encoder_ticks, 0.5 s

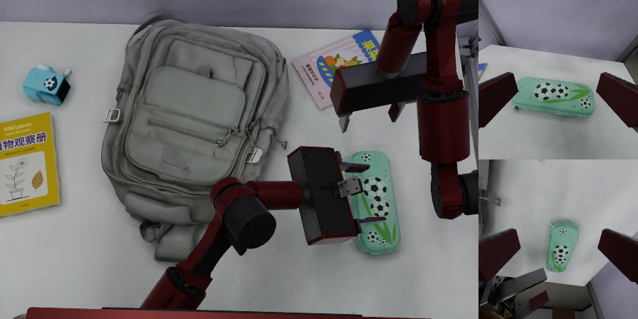R joints 150 -90 -103 -74 16 139 4, 463 -239 152, -13 -3 -99, 24 -97 0, 91. L joints -73 -131 145 -96 2 67 39, 321 -233 136, 17 -86 -48, -98 -21 2, 92. Camera 73 -7 969, 35 1 -94, 3 -100 0
3751,1022,875,1211,2229,3634,2089,91,1213,558,3703,957,2071,2807,2491,92

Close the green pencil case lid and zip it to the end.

done
